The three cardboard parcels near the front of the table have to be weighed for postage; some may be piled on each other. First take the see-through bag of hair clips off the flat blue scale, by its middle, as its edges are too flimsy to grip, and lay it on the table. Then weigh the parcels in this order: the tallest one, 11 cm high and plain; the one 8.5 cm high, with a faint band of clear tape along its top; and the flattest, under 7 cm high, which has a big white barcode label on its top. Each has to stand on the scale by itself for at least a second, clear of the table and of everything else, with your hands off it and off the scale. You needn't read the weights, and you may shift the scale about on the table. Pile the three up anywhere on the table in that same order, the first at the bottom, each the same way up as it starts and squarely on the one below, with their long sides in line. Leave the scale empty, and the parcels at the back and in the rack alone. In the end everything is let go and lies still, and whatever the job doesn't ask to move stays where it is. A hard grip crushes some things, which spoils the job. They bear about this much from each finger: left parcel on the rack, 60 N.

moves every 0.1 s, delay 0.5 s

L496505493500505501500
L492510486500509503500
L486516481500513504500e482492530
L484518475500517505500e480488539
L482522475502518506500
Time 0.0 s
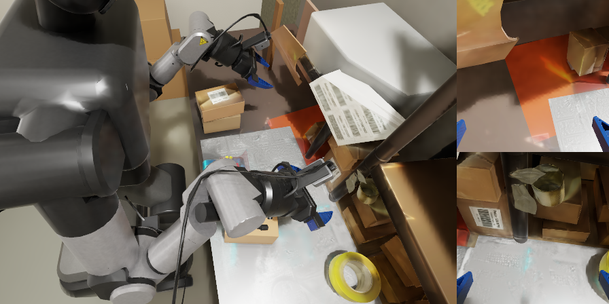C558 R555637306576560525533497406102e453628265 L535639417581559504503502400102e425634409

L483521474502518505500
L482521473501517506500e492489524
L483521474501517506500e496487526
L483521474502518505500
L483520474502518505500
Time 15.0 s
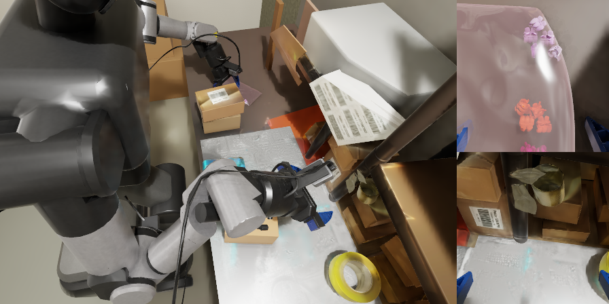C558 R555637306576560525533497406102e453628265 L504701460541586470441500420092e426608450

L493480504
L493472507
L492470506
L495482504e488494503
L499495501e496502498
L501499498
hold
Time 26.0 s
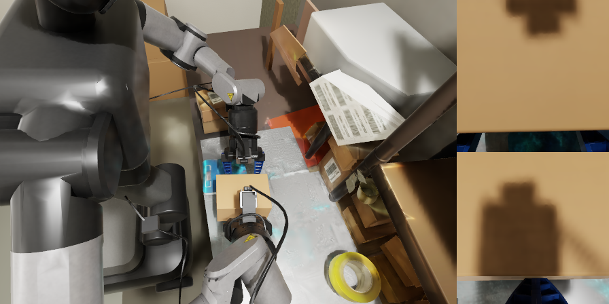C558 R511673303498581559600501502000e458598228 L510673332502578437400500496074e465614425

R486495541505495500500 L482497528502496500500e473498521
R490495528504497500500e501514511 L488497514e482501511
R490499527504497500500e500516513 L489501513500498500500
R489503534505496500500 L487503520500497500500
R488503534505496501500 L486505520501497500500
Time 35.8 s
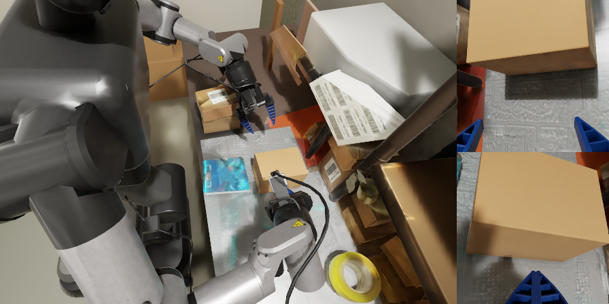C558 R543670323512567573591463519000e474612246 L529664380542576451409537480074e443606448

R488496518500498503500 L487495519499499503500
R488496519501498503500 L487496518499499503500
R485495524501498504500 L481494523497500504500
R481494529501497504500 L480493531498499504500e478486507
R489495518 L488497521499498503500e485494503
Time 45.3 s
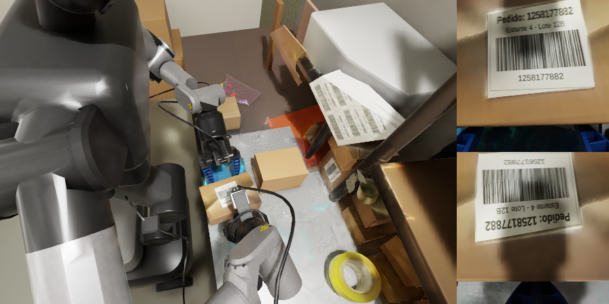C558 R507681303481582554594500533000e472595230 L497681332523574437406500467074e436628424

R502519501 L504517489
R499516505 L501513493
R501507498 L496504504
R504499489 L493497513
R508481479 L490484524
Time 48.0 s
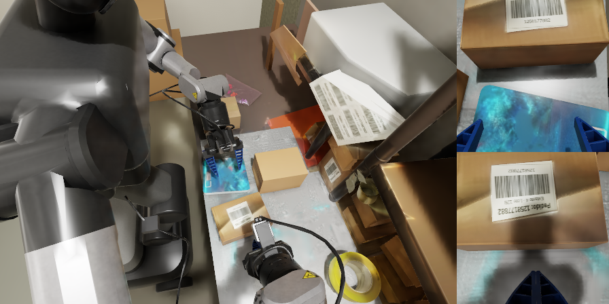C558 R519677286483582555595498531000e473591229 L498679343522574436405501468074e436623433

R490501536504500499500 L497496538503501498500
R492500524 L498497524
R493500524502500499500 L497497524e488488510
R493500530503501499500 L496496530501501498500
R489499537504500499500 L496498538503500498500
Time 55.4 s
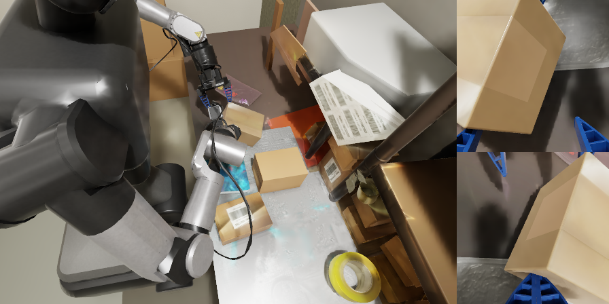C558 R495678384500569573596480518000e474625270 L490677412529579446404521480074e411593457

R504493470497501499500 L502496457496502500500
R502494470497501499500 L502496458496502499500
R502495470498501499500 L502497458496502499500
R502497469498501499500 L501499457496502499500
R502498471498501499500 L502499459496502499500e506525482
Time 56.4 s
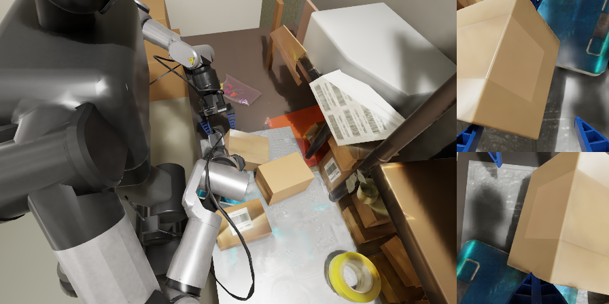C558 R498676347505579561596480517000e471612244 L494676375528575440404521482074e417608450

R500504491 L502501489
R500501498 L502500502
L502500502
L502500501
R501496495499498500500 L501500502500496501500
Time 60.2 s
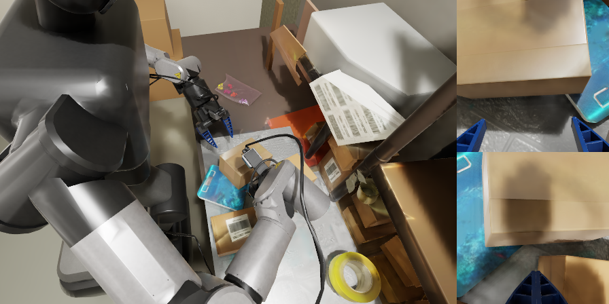C558 R522674333484586549580483557000e492598248 L495679372546570445424500436069e403618435

R493505507 L507502492
R493502506 L505501494
R496500505 L504499495
R494499506 L505497494
R493497506503500500500 L504493494501500499500
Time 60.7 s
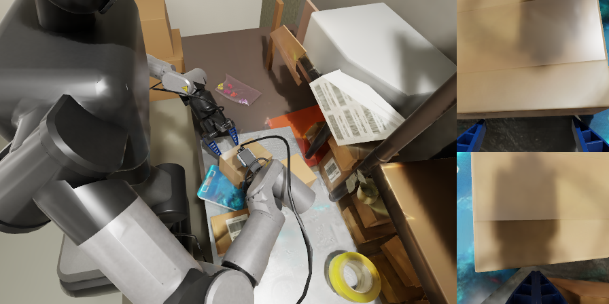C558 R519682338485586549581482556000e492603253 L500686366546570446423501436069e408624430

R492495505506500499500 L502489495503500498500
R491493504507500499500 L501485493504501497500
R491493503507499500500 L501484493504501496500
R491493503507499500500 L501485493503500496500
R491493503507500500500 L501485492503500497500
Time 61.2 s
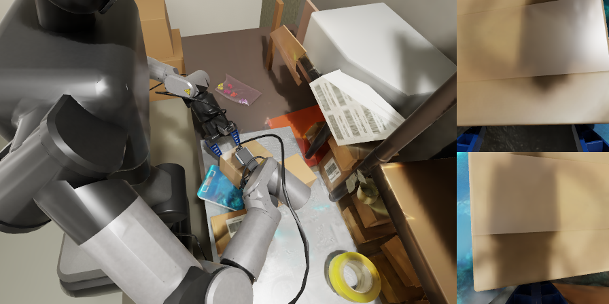C558 R519683340486586549581482556000e491604253 L502687365546572447423502436069e410626427

R491493504507500500500 L501485492503501497500
R492493503507500500500 L502485492503501497500
R492495504504500501500 L502489493
R493497504 L502492493
R493497506 L503494494
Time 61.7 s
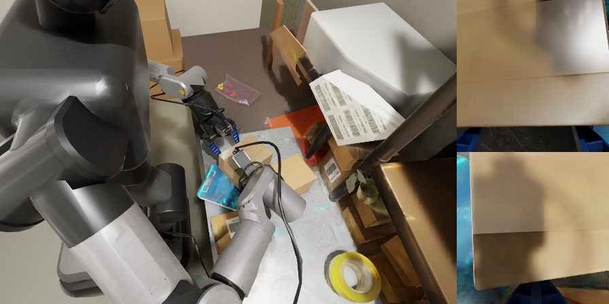C558 R517681339489581557580473553000e487604248 L501683365547575455423510437069e408627425

R494497506 L503494494
R494497506 L503494494
R494498506 L503494494
R494498506 L503494494
R494498506 L503494494
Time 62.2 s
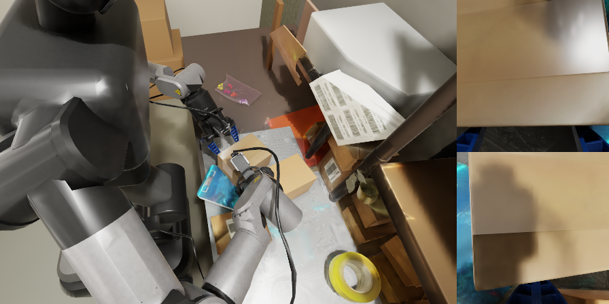C558 R517679339490578561581470551000e483604244 L500680365548577458423514438069e408627423

R482496503502502501500 L495493493499504498500
R471494500502506501500 L486491492499507498500
R463493497502508501500 L480491490498510499500
R462493496502508501500 L480491489498511499500
R463493494502509501500 L481492487498511500500
R464493493502510501500 L482493485498511500500
R468493491503510501500 L486494483498512499500
R471494489503510501500 L489495481498512499500
R478497486502511501500 L496498477498512499500
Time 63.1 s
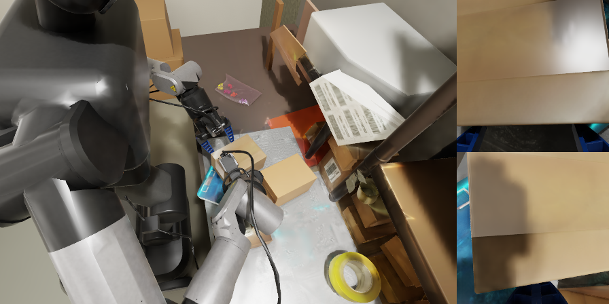C558 R508678336497579562585470542000e476602238 L494678363544577454417515446069e406625427

R482500484502511501500 L499502474499512500500
R490505484502509500500 L505506474499510500500
R495510486502507501500 L508510475498508499500
R498511495503504501500 L506510483498504499500
R498511502 L503509490
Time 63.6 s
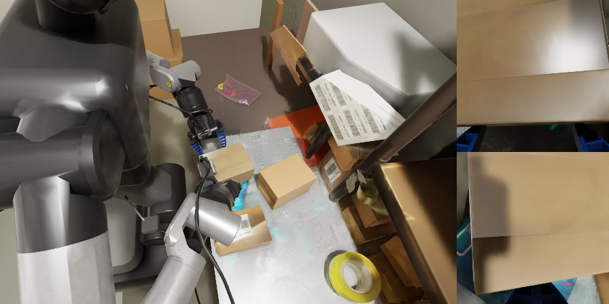C558 R494678327511579561592470523000e459599229 L486677357533577445407515466069e410623432

R498504500 L499504500
R500499494 L498499507
R506493489500501501500 L500493514498500497500
R510492486497502502500 L502493519499500496500
R512490490498502502500 L501493517499500496500
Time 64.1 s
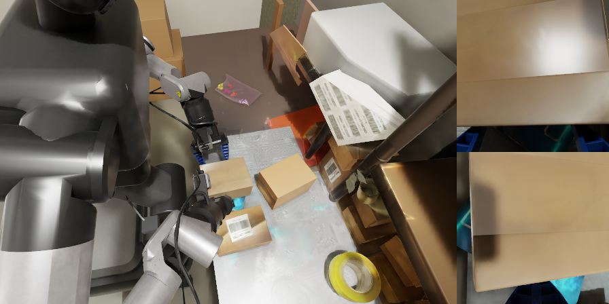C558 R492684320517578560594469513000e450596226 L488684350527577442404515476069e417625431

R507494495 L501496509
R510490493498503502500e503494498 L503493513500501496500
R515484490497506504500e507490497 L506486519499501493500
R513487493498503501500 L504492515500500495500
R505495498 L500498505
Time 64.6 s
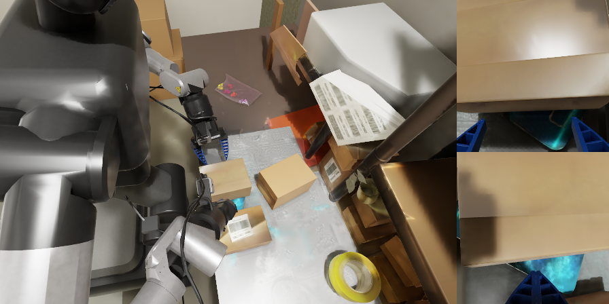C558 R495681316516578560595472511000e452592224 L488681355530574440405518476069e415622435

hold
hold
hold
hold
hold
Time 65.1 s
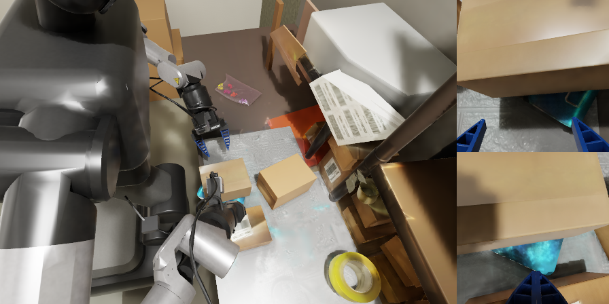C558 R500676313516581557597476507000e455589223 L490677361535571439406525476069e412617440

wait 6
R502509506 L504508493
R503518512 L507516487
R503520515 L508518483
R503519515 L508517483
R501513515501501501500 L506511484
R499507514 L504506486
R499501510 L503502489
R499498508 L502499492
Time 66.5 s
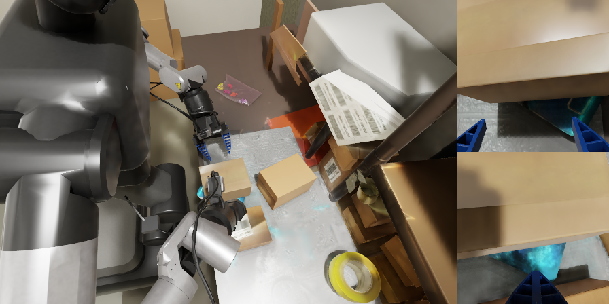C558 R500682316516581556597476507000e456595226 L492682357535571439406526476069e414620437

R499497507 L501498494
R499497506 L501498494
R499486505 L501486494
R499474505 L501473495
R500479506 L502478495
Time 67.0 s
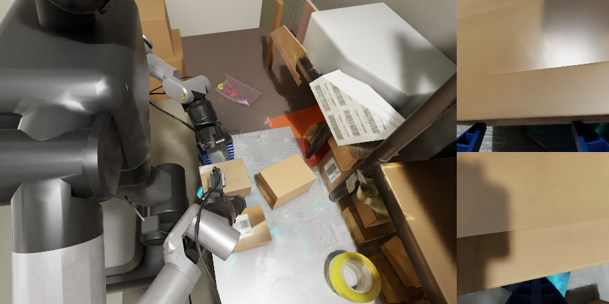C558 R500685321516581556597477507000e456601230 L494685351535571439406526476069e416624432

R500491506 L502491496
R498496506 L500496495
R499496506 L500496495
R499496506 L500496495
R499496505 L500496495
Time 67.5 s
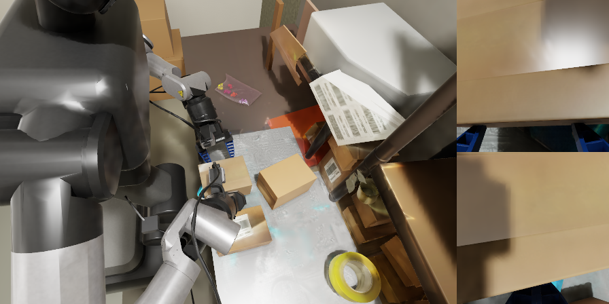C558 R501680321516582555597476507000e456600229 L494679351535572440406526476069e417625431

R499496506 L500496495
R499496506 L500497495
R500481507 L502481495
R502465508 L504465494
R513453508502498497500 L514453494498500498500
R520449508503497497500 L520449494498499497500
R532452508503495496500 L530451493499497495500
R539459508503494495500 L536456492499497494500
R539470508503495496500 L536466492498497494500
R536479507503496496500 L533475492498497495500
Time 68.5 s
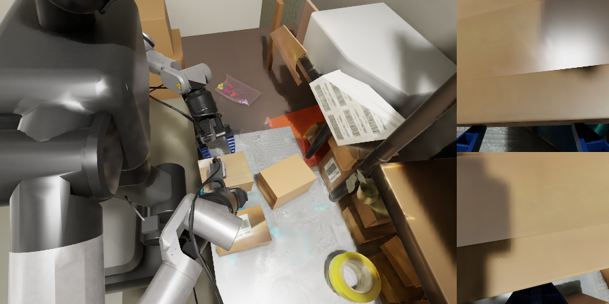C558 R502670322516582555597477507000e460595227 L496670351534573441406524476069e421625432

R532483508504496497500 L530482493499497496500e530496498
R533487509504496497500 L531485493499497496500e529494499
R534491509504496498500 L533489494500498495500
R532493509503496498500 L532492493500497496500
R533497508503496498500 L532495492499497496500
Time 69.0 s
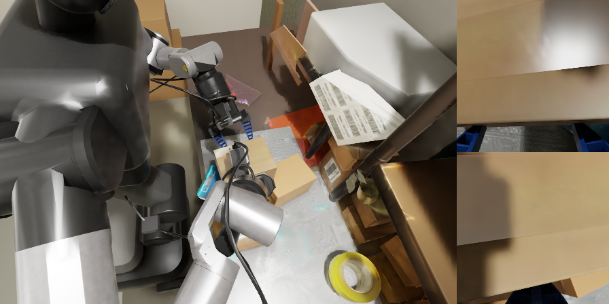C558 R520653322516580558594470515000e473587227 L511653351543571445410530469069e435625430

R532501509504496498500 L532498493499497496500
R531503509504496499500e515517520 L531500493500497497500e519497492
R529508509503496499500e515518522 L529505493500498497500e517497491
R530511509503496499500 L530509494500498496500
R519510509503497500500 L521508494499498497500
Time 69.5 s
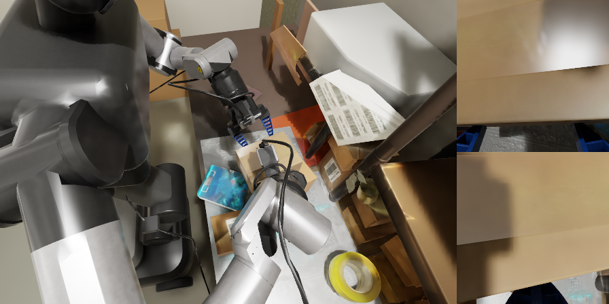C558 R538650323516578561591464522000e481589233 L528650351551569449414536463069e446624427

R512514508503499500500 L514511493
R508521508503498500500 L511518493499500498500
R502520508 L506517494
R497516508 L501513494
R498509502 L496507500
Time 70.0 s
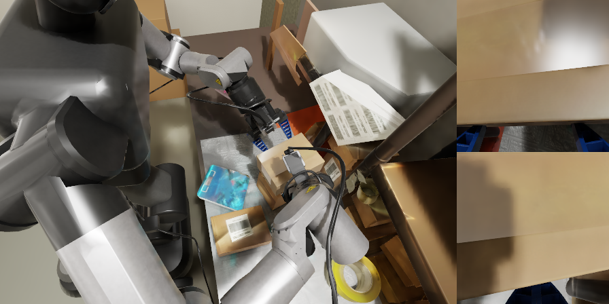C558 R553655323515576563588460527000e488595241 L541655351557568454418540459069e452624423

R500504495 L492503505
R500494486 L487494512
R502485479 L484487517
R499476475 L480479518
R496471473 L477476519
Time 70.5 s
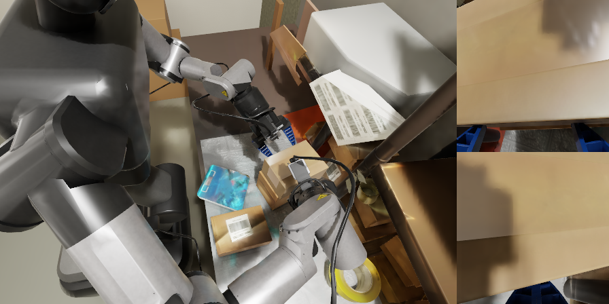C558 R558663324515575565587459527000e489598245 L545662351559567454420542458069e451625422

R496473475 L479476517
R497477478 L481479515
R498487488 L489489508
R500496495e497502499 L497497502
Re498505501
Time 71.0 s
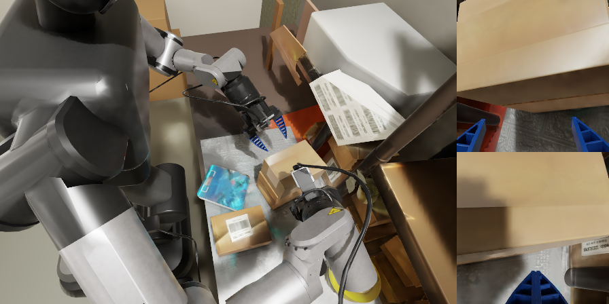C558 R557656315513574566587460527000e487595241 L537656358558566453419542458069e445624429

hold
hold
hold
R491506492499501503500 L492507492499502503500
R483512482498502505500 L485513485498503505500
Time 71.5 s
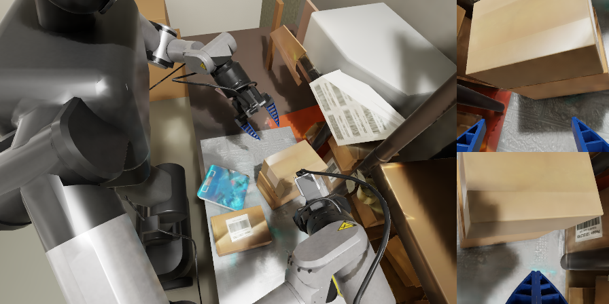C558 R555649308514574565587460527000e484590236 L531649363559566453419542458069e441621434

R478517475497502506500 L481518482498504507500
R477517475497501506500 L480520482497504507500
R477517475497501507500 L480519482497504507500
R486510484498501504500 L487513489498502504500
R487511483498501504500 L488512489499502504500
R482513479498501505500 L483517485498503506500
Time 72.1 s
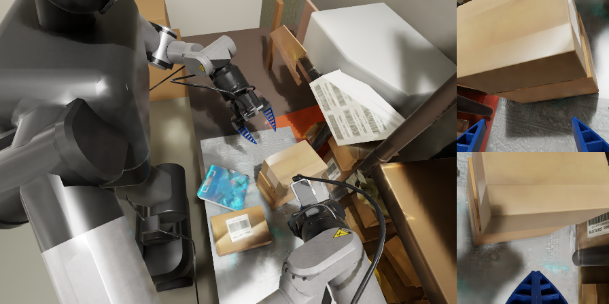C558 R550653303511576564590465526000e481590234 L526653358553568450416536460069e440622433

R478517473497502507500 L479519481497504507500
R486511483498501504500 L487513489499503504500
R486511483498501504500 L488512488499503504500
R481513479498501505500 L485516483498503506500
R477517473497502507500 L482518479498504507500
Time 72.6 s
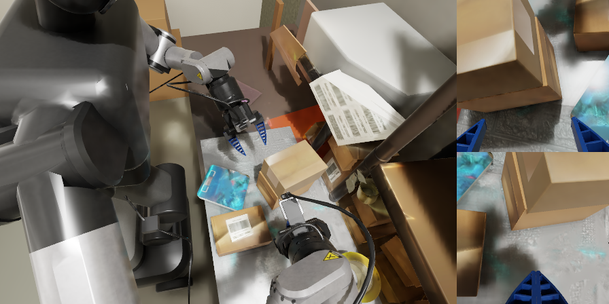C558 R541659294505579561593474526000e476589230 L519660352545570445411528463069e439624431

R486511483498501504500 L489512487499503504500
R487511483498501504500 L491511486499503504500
R482513480498501505500 L490514481498503506500
R480515477498501506500 L488515479498504506500
R485511483498501505500 L491512485499503504500
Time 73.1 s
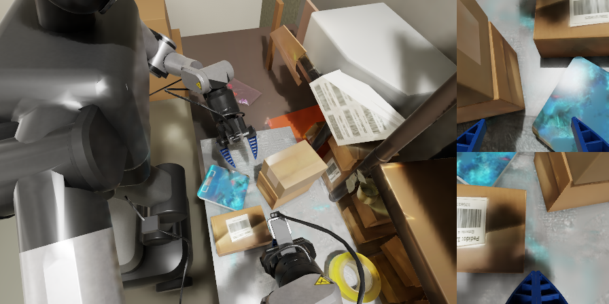C558 R530667283497581558596485525000e471588227 L510668343533572439407516468069e438626427

R488509486498501504500 L495509487499502503500
R489508488499501503500 L497508488499502503500
R490507489499501503500 L497507489500502502500
R492506490e501494498 L497506491500502502500
R494505492499500502500e502493498 L498505493
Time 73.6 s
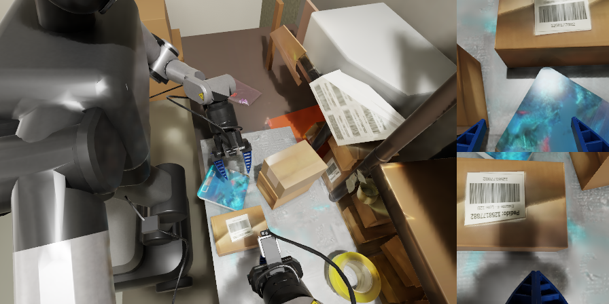C558 R523672275492582556597493524000e468587226 L505674335524573436404507473069e440628423

R495504492 L499504495500501501500
R497502495 L499503495
R496503494499500501500 L499503495500501501500
R496503494 L498504495500501502500
R496503495499500502500 L498504495
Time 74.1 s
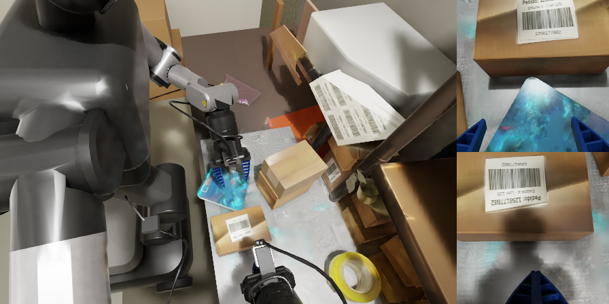C558 R519675271489583555597497523000e467587225 L504677330519573435403504475069e442629420

R497502496 L499503497
R500501498
hold
hold
hold
